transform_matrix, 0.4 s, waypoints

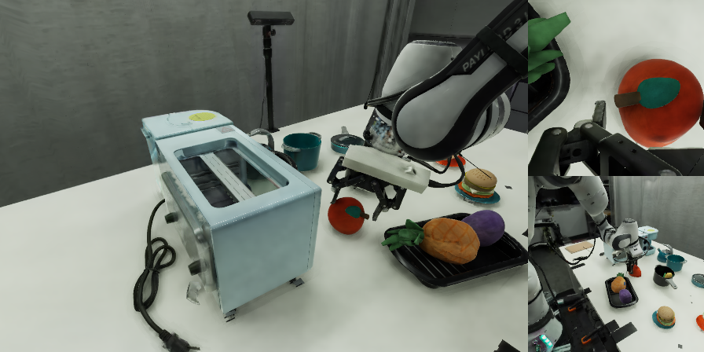R 579 108 50, 18 10 -98, 85 49 21, 83. Camera 283 560 445, 70 -50 -52, -59 -81 -2
matrix: -0.500 0.847 0.182 0.579 0.866 0.489 0.104 0.108 -0.001 0.209 -0.978 0.050; gripper: 0.083

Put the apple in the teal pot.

matrix: -0.506 0.844 0.180 0.590 0.863 0.495 0.104 0.109 -0.001 0.208 -0.978 0.043; gripper: 0.043
